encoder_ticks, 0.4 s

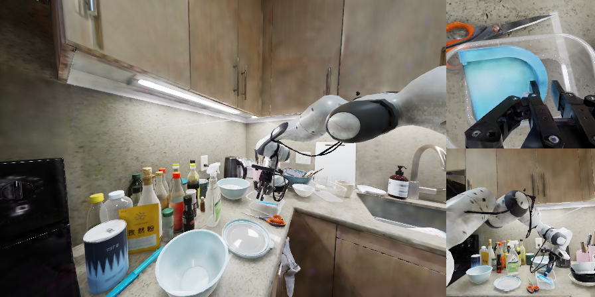R joints 2 51 -19 -73 43 104 45, 701 -32 50, -9 46 -88, 97 26 3, 22. Camera 176 480 391, 89 -46 -7, -46 -89 0
2068,2632,1831,1219,2535,3236,2564,22

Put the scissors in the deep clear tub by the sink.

2071,2608,1827,1210,2529,3224,2570,36
